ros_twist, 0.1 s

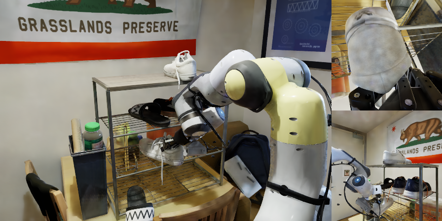R 657 52 312, 63 42 -65, -29 91 30, 10. Camera -314 474 818, 88 -39 -29, -41 -91 0

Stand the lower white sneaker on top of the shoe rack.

twist: {linear: {x: -0.108, y: -0.004, z: 0.046}, angular: {x: -0.11, y: 0.12, z: 0.02}}
gripper: {position: 0.000}
